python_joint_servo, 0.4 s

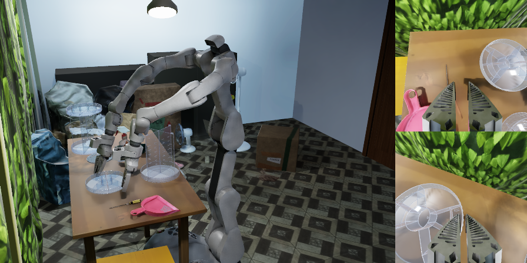R joints 10 -17 -134 -50 124 -25 -6, 545 -139 24, 39 14 -91, 33 -94 0, 16. L joints -10 42 109 -80 -125 37 33, 458 180 77, 27 -9 -96, -17 -98 5, 38. Base. Camera 770 1783 957, -39 -86 -34, -91 41 0
right.servo_j([0.178, -0.290, -2.331, -0.865, 2.161, -0.431, -0.107])
right.gripper.move(0.016)
left.servo_j([-0.170, 0.734, 1.908, -1.395, -2.186, 0.652, 0.571])
left.gripper.move(0.038)
base.move(0.000, 0.000, 0.000)

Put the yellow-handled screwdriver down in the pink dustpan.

right.gripper.move(0.018)
left.servo_j([-0.161, 0.786, 1.872, -1.423, -2.241, 0.700, 0.661])
left.gripper.move(0.046)
